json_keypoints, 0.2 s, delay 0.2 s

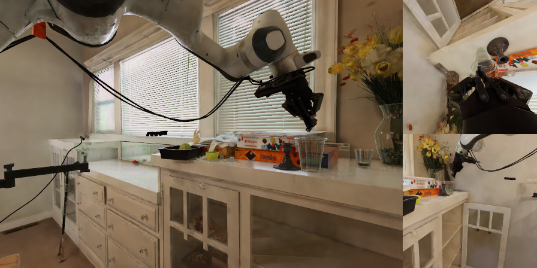R 848 -173 162, 47 -17 -87, 23 97 -7, 13. Camera 199 -448 152, 62 79 -4, 79 -62 -1
{"arm": {"points": [792.2, -152.9, 265.8, 844.2, -189.5, 162.7, 851.9, -157.2, 160.4]}}

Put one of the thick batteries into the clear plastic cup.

{"arm": {"points": [807.2, -170.8, 261.2, 863.7, -197.6, 158.4, 868.2, -178.2, 157.7]}}
